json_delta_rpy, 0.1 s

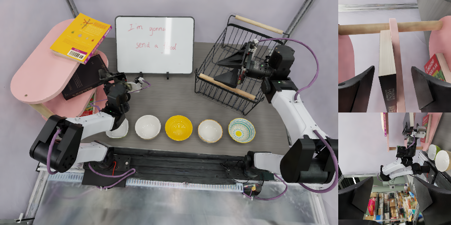R 273 -124 348, 30 95 -7, 2 -7 -100, 78. L 328 336 197, 91 39 -10, -9 -3 -100, 65. Camera -187 28 887, 46 2 -89, 6 -100 0

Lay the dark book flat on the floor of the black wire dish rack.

{"right": {"grip": 0.91}, "left": {"position": {"x": 0.3, "y": 0.2, "z": 0.5}, "rotation": {"roll": 0.1, "pitch": 0.1, "yaw": 0.2}, "grip": 0.77}}
